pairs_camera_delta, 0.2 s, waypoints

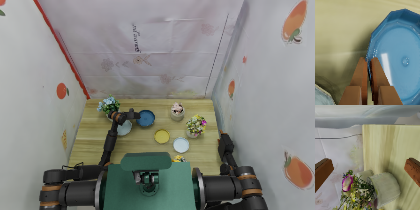R 395 197 1176, -2 -54 84, 2 84 54, 72. L -155 87 1342, 40 11 91, 92 -10 -39, 3. Camera 1209, -2 -56 -83

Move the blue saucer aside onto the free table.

R: position x=+2 y=+2 z=+0 rotation rx=+0.0 ry=+0.1 rz=+0.0 | L: position x=+0 y=+8 z=+12 rotation rx=-0.5 ry=-0.1 rz=+0.0 grip=-3
